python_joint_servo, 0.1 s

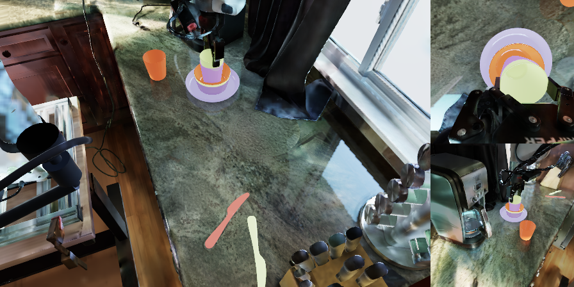R joints 16 10 -11 -116 1 126 4, 578 48 118, -2 -1 -100, 0 100 -1, 77. Camera 337 -672 679, 20 57 -80, 94 -34 -1
arm.servo_j([0.279, 0.175, -0.200, -2.028, 0.022, 2.202, 0.064])
arm.gripper.move(0.077)

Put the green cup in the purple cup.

arm.servo_j([0.278, 0.160, -0.199, -2.058, 0.029, 2.239, 0.051])
arm.gripper.move(0.036)
